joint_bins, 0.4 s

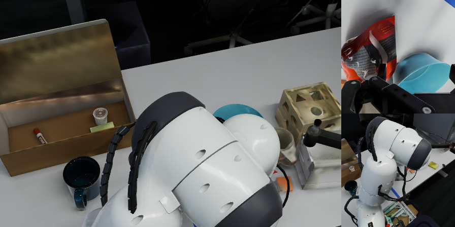R joints -110 18 43 -157 -35 197 31, 316 -371 115, 48 -21 -85, 83 44 35, 89. Camera -249 -48 1129, 59 -18 -79, -29 -96 0

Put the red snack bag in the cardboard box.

51 156 158 132 115 102 114 254
